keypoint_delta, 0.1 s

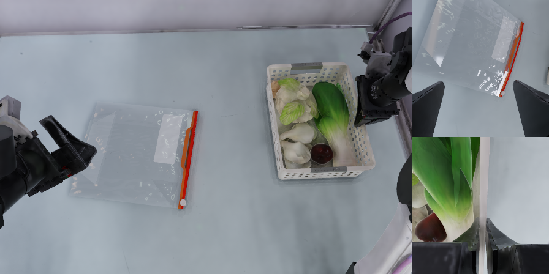R 368 736 419, -10 96 26, 99 9 4, 6. L -249 607 265, 15 62 77, 85 -47 22, 84. Camera 809, 0 89 45, 100 0 0

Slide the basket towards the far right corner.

R533501537494499494483500494 L500500500
